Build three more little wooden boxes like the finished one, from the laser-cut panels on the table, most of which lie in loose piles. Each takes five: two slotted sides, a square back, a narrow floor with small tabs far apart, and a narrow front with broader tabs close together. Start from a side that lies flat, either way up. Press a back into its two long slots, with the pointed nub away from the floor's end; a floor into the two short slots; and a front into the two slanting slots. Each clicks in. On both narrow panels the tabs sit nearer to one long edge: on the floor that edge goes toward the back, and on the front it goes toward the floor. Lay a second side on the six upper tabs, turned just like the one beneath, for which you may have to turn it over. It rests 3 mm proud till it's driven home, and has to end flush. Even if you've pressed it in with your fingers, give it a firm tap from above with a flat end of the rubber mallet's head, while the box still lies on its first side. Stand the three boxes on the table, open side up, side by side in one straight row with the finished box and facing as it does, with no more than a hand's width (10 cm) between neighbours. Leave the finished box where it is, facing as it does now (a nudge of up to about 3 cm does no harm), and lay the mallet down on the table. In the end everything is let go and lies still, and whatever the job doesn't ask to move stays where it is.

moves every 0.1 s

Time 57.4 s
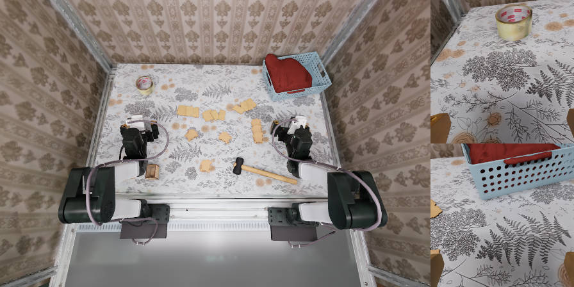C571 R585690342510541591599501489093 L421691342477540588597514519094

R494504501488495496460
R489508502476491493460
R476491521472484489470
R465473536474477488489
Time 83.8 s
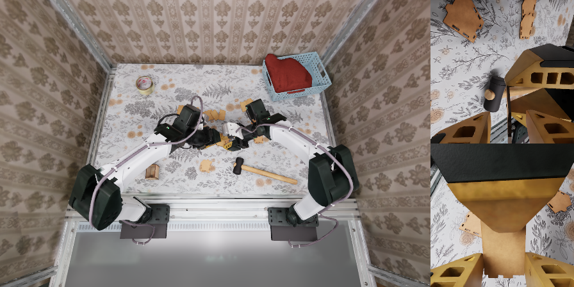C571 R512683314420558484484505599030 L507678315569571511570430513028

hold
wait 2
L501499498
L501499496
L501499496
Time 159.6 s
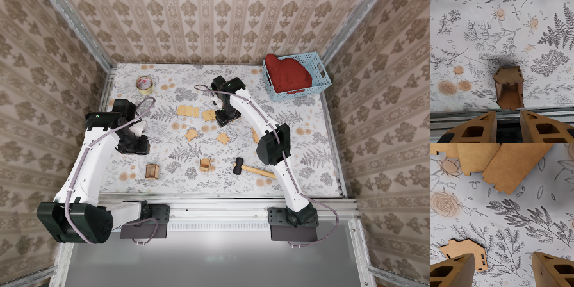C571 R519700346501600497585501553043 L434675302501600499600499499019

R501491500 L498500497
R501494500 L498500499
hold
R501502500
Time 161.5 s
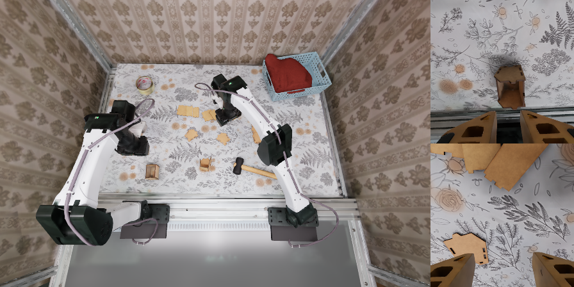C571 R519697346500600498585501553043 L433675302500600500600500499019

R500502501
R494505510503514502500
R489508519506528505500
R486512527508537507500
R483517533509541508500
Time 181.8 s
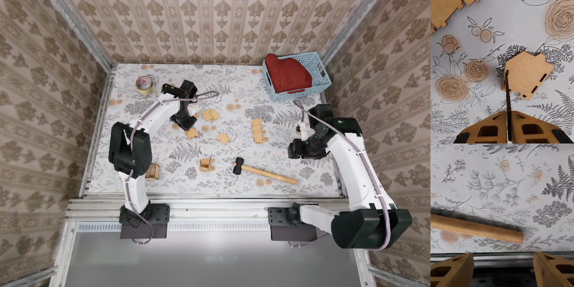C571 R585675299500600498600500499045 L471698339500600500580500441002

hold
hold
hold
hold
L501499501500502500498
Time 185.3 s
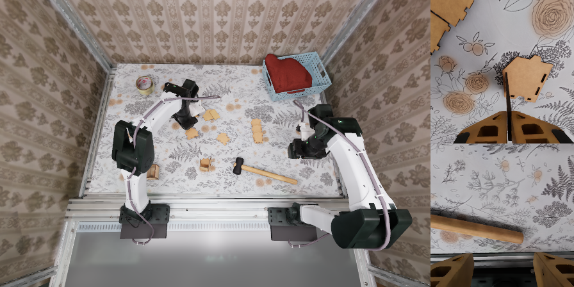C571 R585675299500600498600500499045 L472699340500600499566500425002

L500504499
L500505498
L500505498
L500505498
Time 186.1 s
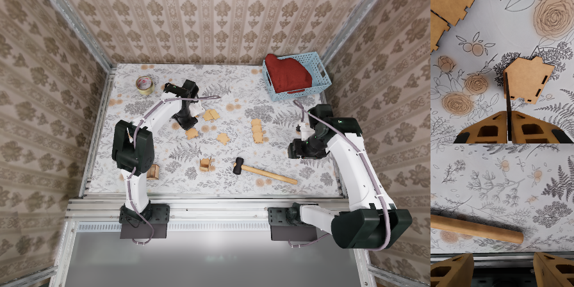C571 R585675299500600498600500499045 L472700340500600499568500426002

L500505499
L500504498
L499504498
L499504497
L499504498
L499504498
L499504498
L499504498
L499504498
L499509496496500502498
L498513495493500503498
L497520493492500504498
L496527489490500504498
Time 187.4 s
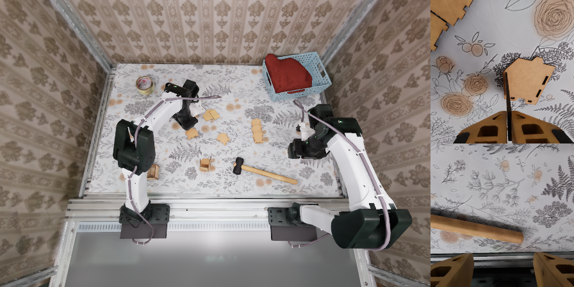C571 R585675299500600498600500499045 L472700340499600498568499426002

L494535485489500505498
L493543480486500506498
L486568464478500509498
L480593448469500512498
L481587450471500512498
L481585451472500511498
L489550472483500507498
L497516493494500502498
L500504498498500501498
L501497502500500500498
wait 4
R493497519502497500500 L500500501500500500517
R487494537505495500500 L501500501500500500517
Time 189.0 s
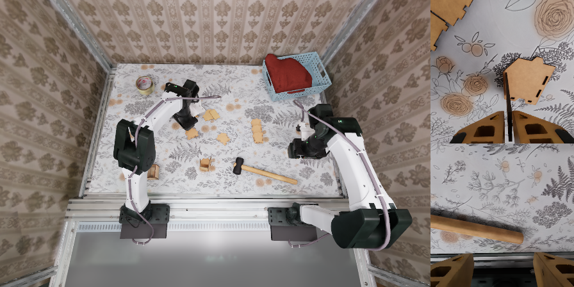C571 R584675300500600499600500500045 L472700340499600498568499426012

R476492560507491500500 L501500501500500500513
R468493572507489500500
R460498575507489501500 L500485501
R456502572507489501500 L500472500
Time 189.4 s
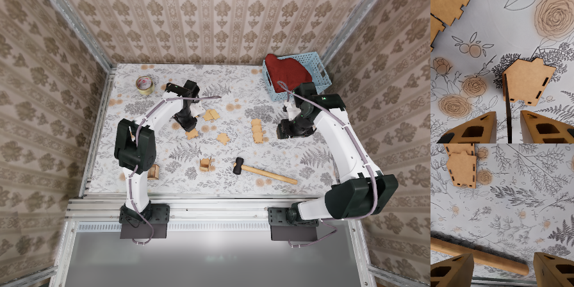C571 R574673322499600506599500513045 L472700340499600497568499426019

R450507567507489501500 L500462500
R446510564507490501500 L499458498
R442516560507490501500 L494456486499492501500
R439519557507490502500 L490455475499484501500
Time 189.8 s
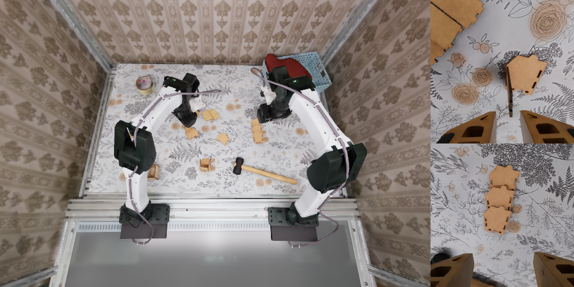C571 R558674338497599511597500526045 L473693342499600498569499427019

R437524550506491502500 L485453460500478500500
R434528547507491502500 L481449451502476499500
R431532540506491502500 L479456446502477499500
R429536536507491502500 L480466449502479499500
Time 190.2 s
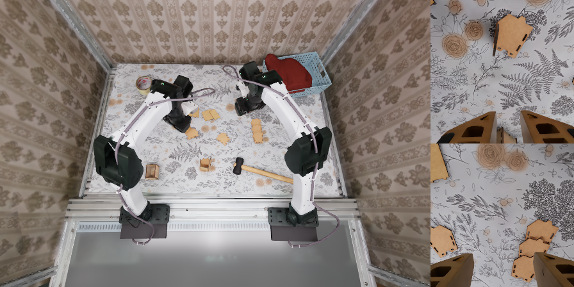C571 R534683353492598517592501540045 L468680328500600499584500445019

R432538529506491502500 L483478455501484500500
R435540524506492502500 L485485461500488500500
R443538519506493502500 L490489474500492500500
R450537516505495502500 L493490484500495500500
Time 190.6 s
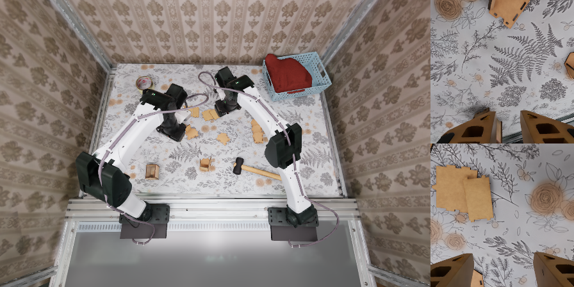C571 R514693358487597520587501550045 L464677319500600499589500455019

R463534510504497501500 L496491491
R473532508503498500500 L496492491
R485524506 L496492491
R492519507 L496492491
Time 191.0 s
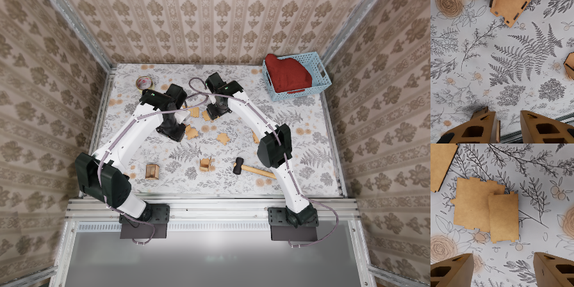C571 R506699358485597521584501554045 L464677318500600499590500457019

R495516507 L497493492
R496515507 L498495495
R496515506 L499498497
R497515506
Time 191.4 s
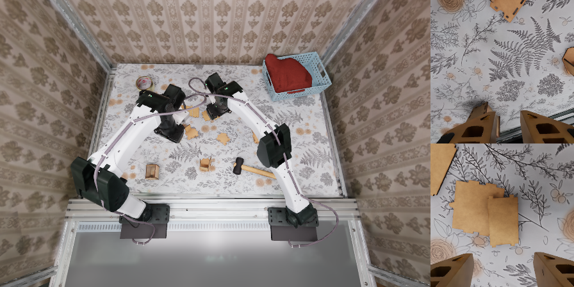C571 R506700359485596522585501553045 L464675317500600499590500457019

R497513505
R497507503
R497500502
R498496501
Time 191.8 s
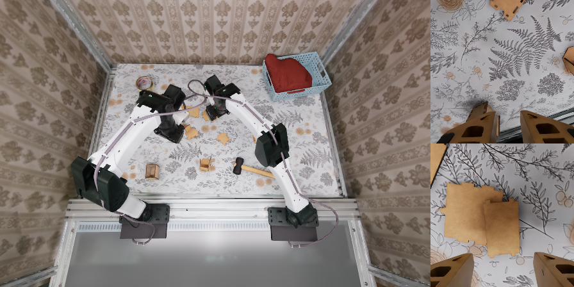C571 R505703359487597522585500553045 L463675317500600499590500457019

R499497501
R500498500
R500498500
R501498500
R501498500
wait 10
R496503506501498506500
R492506512502496511500
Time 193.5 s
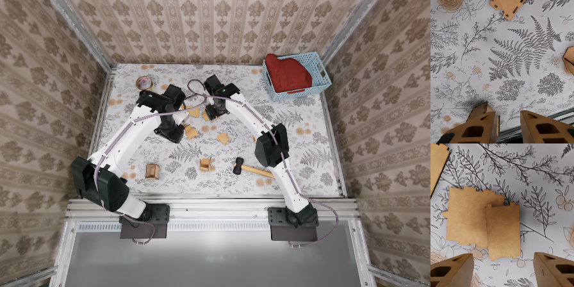C571 R505704360485596523585500553045 L463675317500600499590500457019

R491506510502496511500
R496505506500496509500
R499503503500497506500
R500503500499498504500
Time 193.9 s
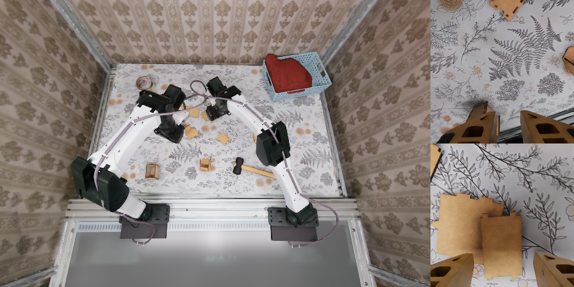C571 R505708361481596522584505553045 L463675317500600499590500457019

R500503498499498503500
R499499499500498503500
R499499499500498503500
R499498499500498503500
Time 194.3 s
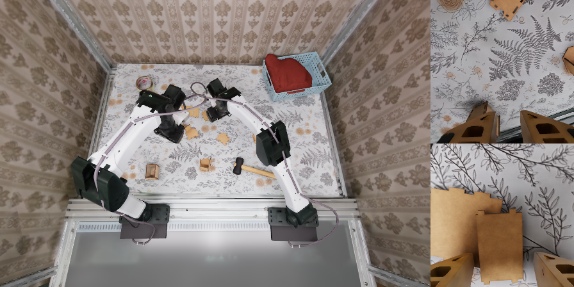C571 R505711361481596521584505553045 L463675317500600499590500457019

R498496500500498503500
R498497500500498503500
R498497500500498503500
R498497500500498503500
R498498500500498503500
R498499500500498503500
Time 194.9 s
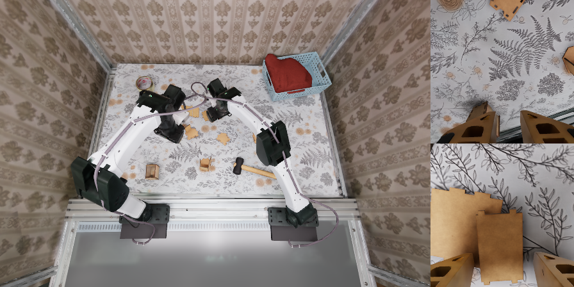C571 R505711361480596521584506554045 L463675317500600499590500457019

R498499500501498503500
R499500500
R500502498499499501500
R501505497
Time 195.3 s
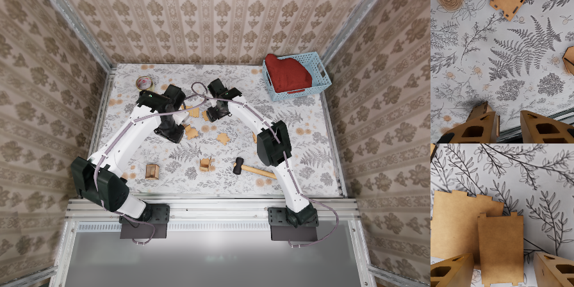C571 R505710361479595522584506554045 L463675317500600499590500457019

R501504497
R501504497
R501504497
R501504497
R501504497
R501504497
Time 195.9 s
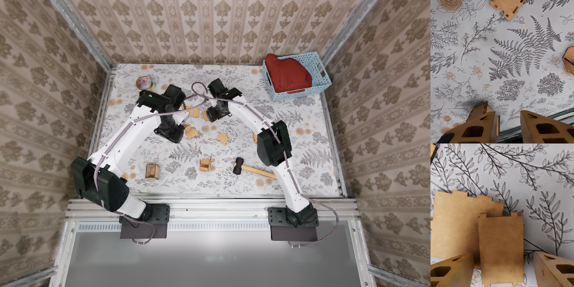C571 R505710361478595522584507554045 L463675317500600499590500457019

R501504497
R501504497
R501504497
R501504497
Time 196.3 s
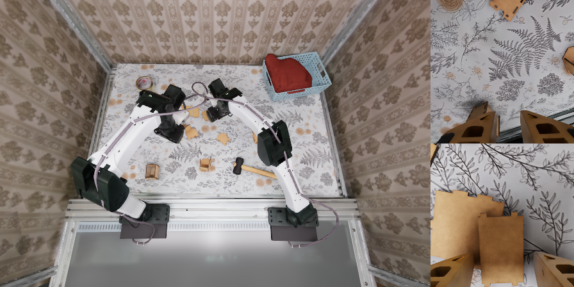C571 R505710361478595522583507555045 L463675317500600499590500457019

R501504497
R501504497
R501504497498500499477
R501504497498500499477
R501504497498500499488
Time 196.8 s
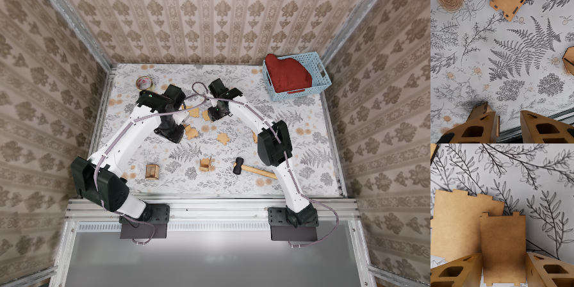C571 R505710361477595521583508555032 L463675317500600499590500457019

R501503498499500499491
R501503498499500499491
R501503498499500499491
R501503498
R501503499
R500503499
R501503500
R501502500
R501502500
R500502499
R500502500
R501502500
R501502500
R500502500
R500502500
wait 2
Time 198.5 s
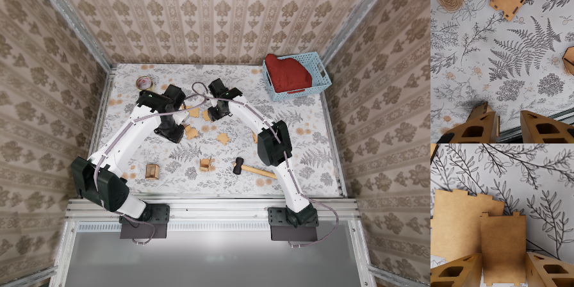C571 R505711361477595521583508555032 L464675317500600499590500457019

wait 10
R500489500 L511501505502494493509
R500477500 L521501510504488487509
R492465493501485507490 L530501512504483482505
R484453487502471515490 L535500512504480479500
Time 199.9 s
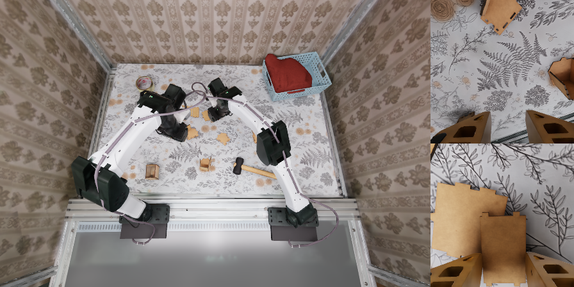C571 R505710360478596518582508556032 L468676318508600501593493464027

R482446479504461523490 L538497512504479476500
R485438474507457528490 L540495511503479475500
R489431469512457532490 L542491512502480473500
R488426472517457537490 L543489513501481472500
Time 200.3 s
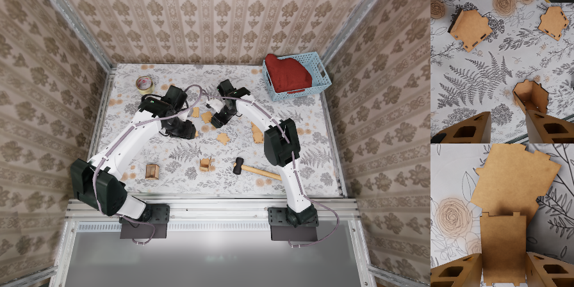C571 R506708348457590496551528581032 L479677321530595507594471484027

R488423472523459541490 L542487511499482472500
R488422472527460543490 L541486510498483472500
R493426468528465542490 L539484508498486474500
R496428468529468542490 L538483507497488475500
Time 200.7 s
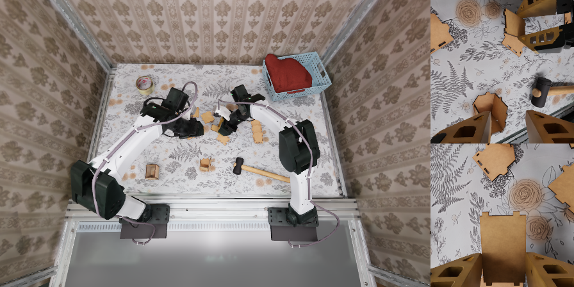C571 R508700335434573485513531594032 L489676322550586510587450500027

R499433469528474538490 L535483507497490477500
R500437472527478535490 L532484506497491478500
R500444478523484529490 L529487505498493481500
R501450482520489524490 L527488504499494483500
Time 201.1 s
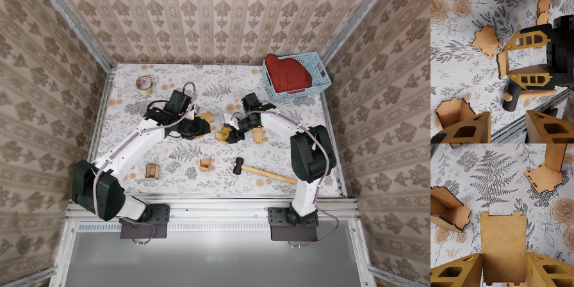C571 R511694325421558480490520597032 L497675322562577510577437511027

R499455491516493519490 L523492502500497488500
R497458497514495515490 L519496501500499491500
R494459503513496513490 L513496502501499494500
R495460502512497511490 L508496503501499495500
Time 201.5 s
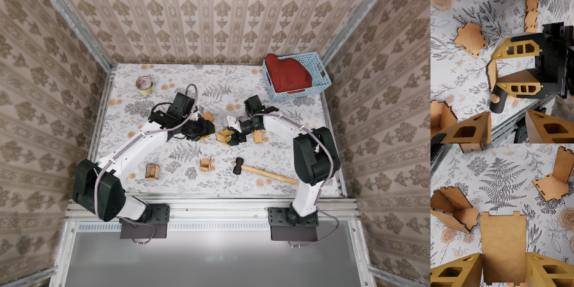C571 R512693323418554479485516598032 L502675322567574510572432513027

R495461502511498510490 L505497503501500496500
R496461502511498510490 L504497503501500497500
R496465502509498509490 L504497503501500497500
R498474501507499506490 L504497503502500497500
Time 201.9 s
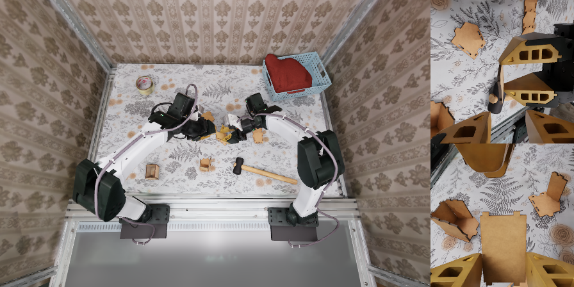C571 R510685324415549481483508598032 L502674322568573510571431513027

R499486500504500503490 L503498503
R500495500 L502499502
L501498501
hold
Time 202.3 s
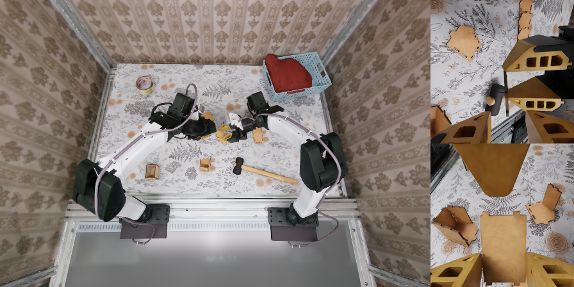C571 R510683324414548482482505598032 L503674322569571511570430512027

hold
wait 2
L502502501
L504503502
L506506502
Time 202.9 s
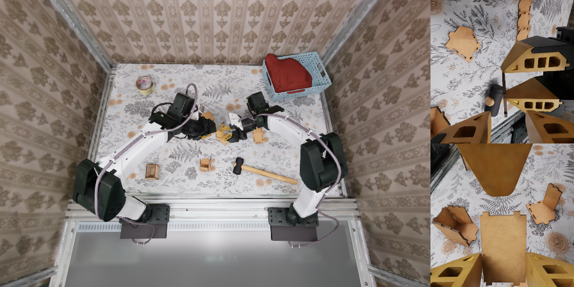C571 R510683324414548482483505598032 L503674323570571512570430512027

L507509501
L506511501
L505513501
L505515502
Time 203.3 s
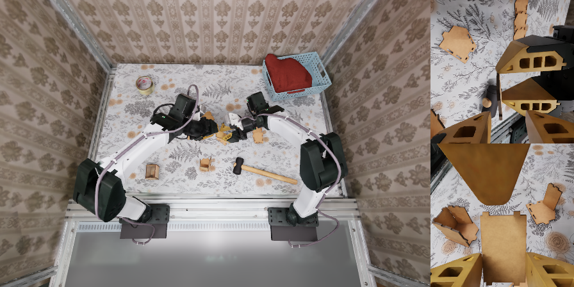C571 R510683323414548482483505598032 L505674322571570512569428511027

L505515502
L504516502
L504516502498499502500
L503515502498499503500
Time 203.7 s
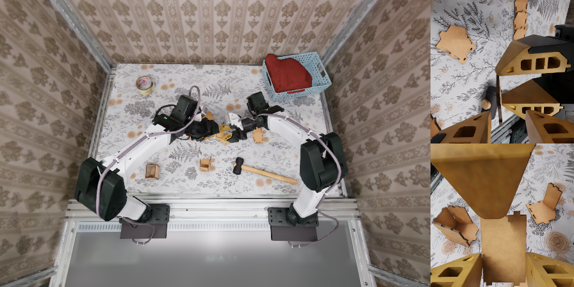C571 R510683324414548482483505598032 L506675322571569512568428511027

L502514501498499503500
L501513502499499503500
L500512502499499503500
L500511503499499503500
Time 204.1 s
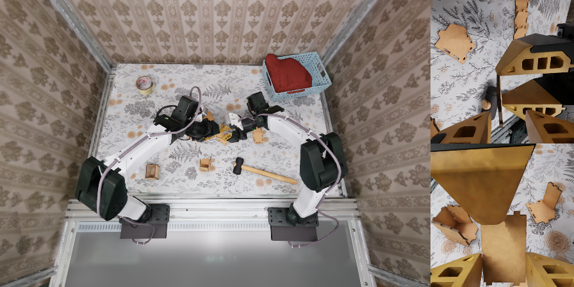C571 R510683324414548483483505598032 L507676322571569511568428512027

L500511502499499503500
L500510502
L499506502
L499503502
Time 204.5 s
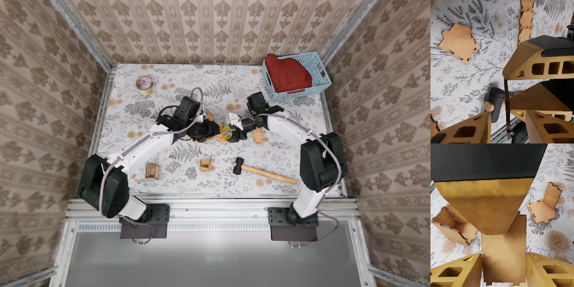C571 R510683324414548483483505598032 L507678322570571511570429513027

L499502502
hold
hold
hold
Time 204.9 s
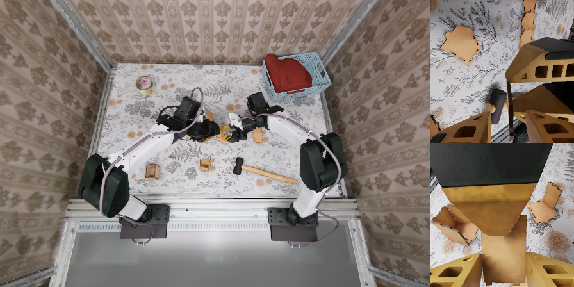C571 R510683324414548483483505598032 L507679322569571511570430513027

hold
hold
L500499500500500500472
L500499500500500500472
L500499500500500500491
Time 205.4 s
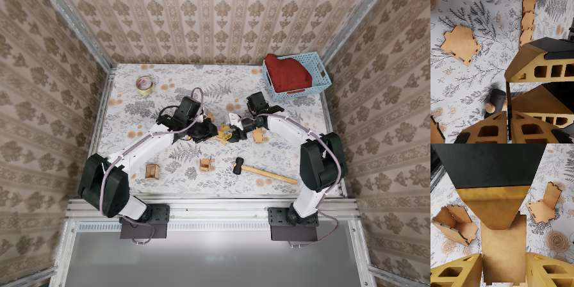C571 R510683324414548483483505598032 L507679322569571511570430513002

hold
hold
hold
R500499500500500500516
R500499500500500500516
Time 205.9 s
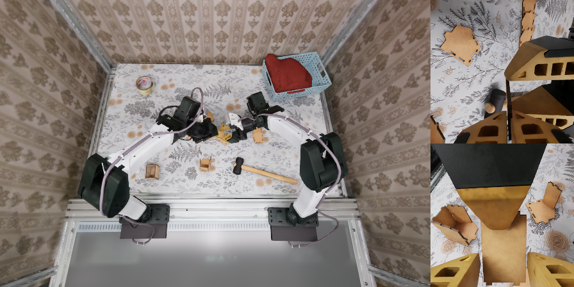C571 R510683324414548483483505598041 L507679323569571511570430513002

R500499500500500501511
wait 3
R506499501
R513499503
R522498503 L475508500496496512499
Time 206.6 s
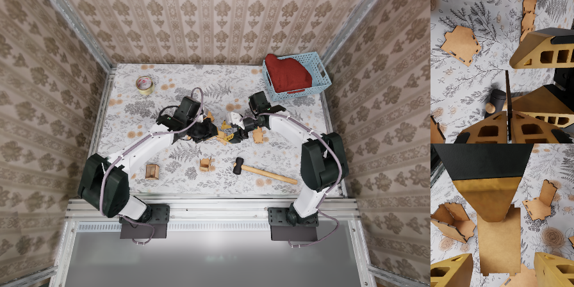C571 R513683325414549485485504599046 L506679322568572511571431514002

R527498502 L451517501492491524499
R529508502489505487500 L435521507490487532499
R530518504479512475500 L426521514491484536499
R524523509475519466500 L427521511490486536499
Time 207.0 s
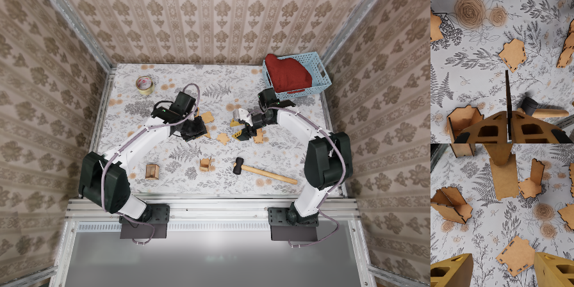C571 R521683328417554488491509599046 L493683325549586512582449525002

R522530510473525461500 L429520505489488536499
R521534511473530460500 L435514501489490533499
R521535512475534459500 L440510499489491531499
R520531514478537460500 L452506500490493527499
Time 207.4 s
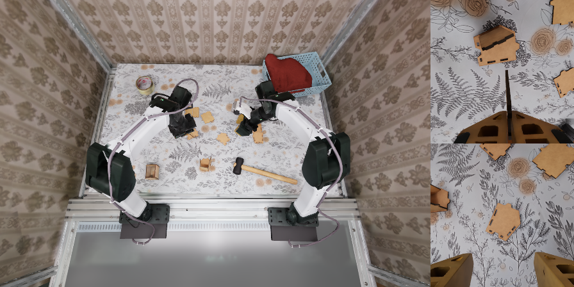C571 R527686335440580497528525593046 L475688329517598508590481539002

R522527516482540461500 L462504502490493523499
R522520518488542464500 L478503504493495517498
R522516518492543466500 L490504505495497511498
R519512517496539471500 L493505500496497507498
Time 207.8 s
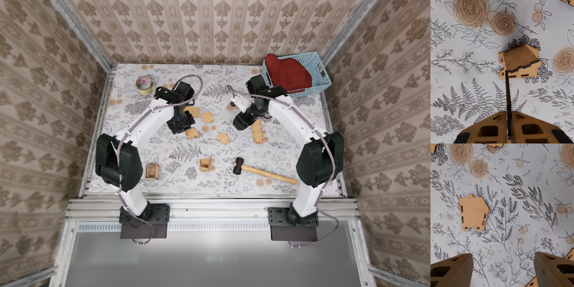C571 R530687340463593507563520575046 L471690332504600504591495541002

R516510517499536475500 L494506498497497505498
R512509513500528480500 L493506495497497504498
R508509511500521484500 L493506495497497504498
R505511507499513488500 L493506495497497504498
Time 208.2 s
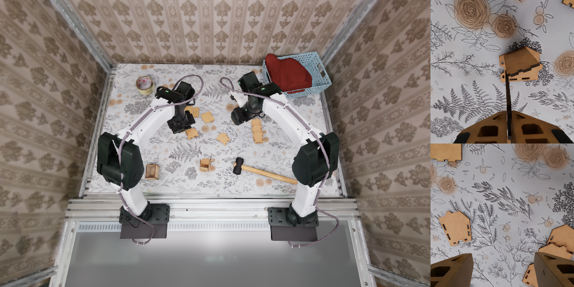C571 R532684345482597518585506553046 L471690333503600504591496542002

R505514504498507490500 L494506495497498504498
R505516501497504492500 L494506495497498504498
R504516501497502493500 L494506495497498504498
R502515501497501493500 L495504495498498503498
